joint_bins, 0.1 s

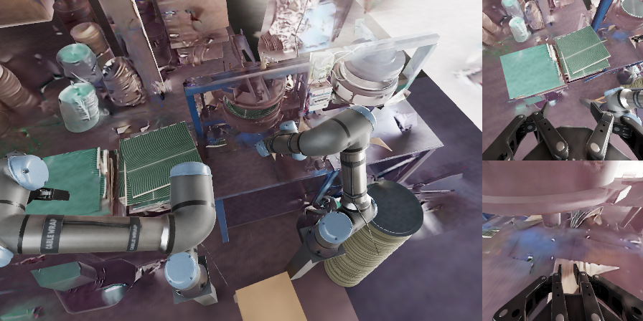R joints -71 -119 -112 -171 -84 186, 609 -278 -2, 74 13 -66, 17 -99 0, 28. L joints -6 -76 -77 -121 72 102, 247 608 515, 30 -10 -95, -30 -95 0, 88. Camera -231 138 1261, 52 -13 -85, -26 -97 0

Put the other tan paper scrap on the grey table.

130 130 124 130 130 130 80 128 128 128 128 128 128 255
